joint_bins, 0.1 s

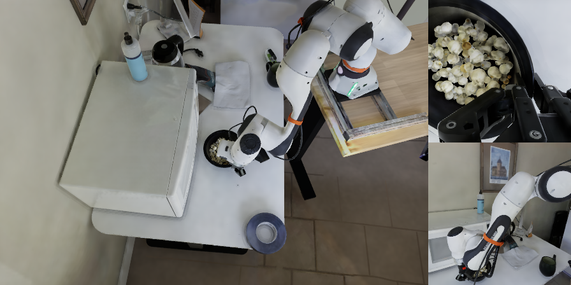R joints 23 48 3 -99 -25 142 32, 591 256 51, 5 -21 -98, -22 95 -22, 15. Camera 782 720 1275, -10 -43 -90, -97 23 0

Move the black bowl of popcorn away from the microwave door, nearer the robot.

128 115 127 109 126 133 130 1
